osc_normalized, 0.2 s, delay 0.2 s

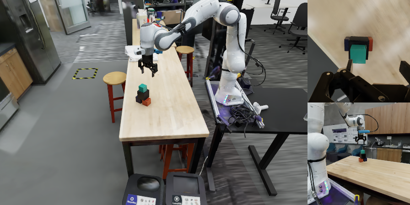R 594 71 251, 0 0 -100, -86 52 0, 88. Camera 492 1149 873, 4 -78 -63, -100 -6 0

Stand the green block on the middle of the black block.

done
